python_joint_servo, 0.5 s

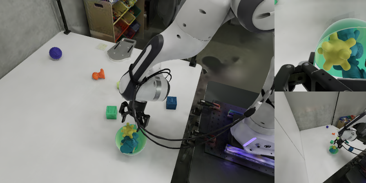R joints 8 29 6 -132 70 161 -130, 505 140 114, 12 39 -91, -97 24 -3, 83. Camera 312 545 889, 24 -61 -76, -93 -36 0
arm.servo_j([0.145, 0.511, 0.096, -2.297, 1.225, 2.810, -2.268])
arm.gripper.move(0.083)

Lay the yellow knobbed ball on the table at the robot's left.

arm.servo_j([0.138, 0.573, 0.120, -2.252, 1.268, 2.834, -2.311])
